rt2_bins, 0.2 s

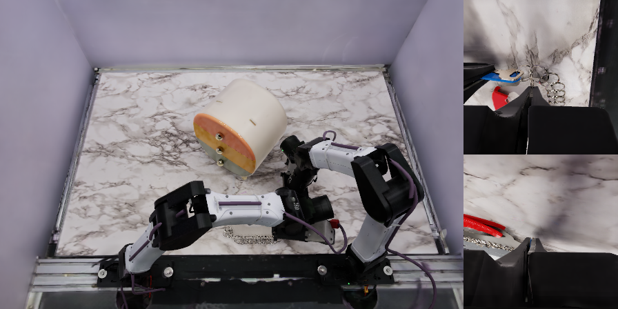R 171 -123 15, -25 28 -93, -15 -96 -25, 3. L 111 -105 31, 8 -21 -97, -98 15 -12, 3. Camera -164 38 965, 49 0 -87, -1 -100 0

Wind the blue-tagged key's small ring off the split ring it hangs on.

0 128 128 128 128 128 128 255 127 128 129 109 130 125 255
